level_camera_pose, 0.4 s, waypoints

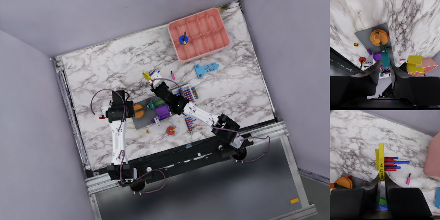R -61 1344 215, -58 47 67, 75 -1 66, 10. L -174 1299 76, -1 99 12, -15 -12 98, 27. Camera 1462, 0 100 5, 100 0 0
R485836304442547567575499566010 L457825269499599512485488598027

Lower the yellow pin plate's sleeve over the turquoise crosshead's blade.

R493821290432501573567461563000 L476804273517594530543465584042
